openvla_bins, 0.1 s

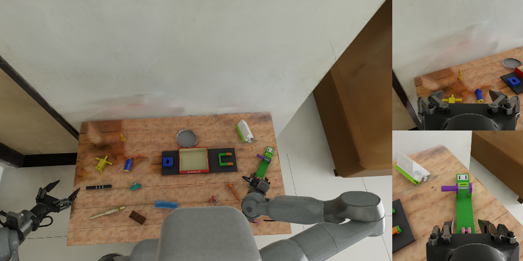R 320 226 1243, 31 -22 93, 89 42 -20, 51. L -488 210 959, 27 -45 85, 94 31 -13, 89. Camera 1272, 0 -44 -90

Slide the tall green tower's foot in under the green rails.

129 128 134 128 128 128 144 128 128 128 128 128 128 255
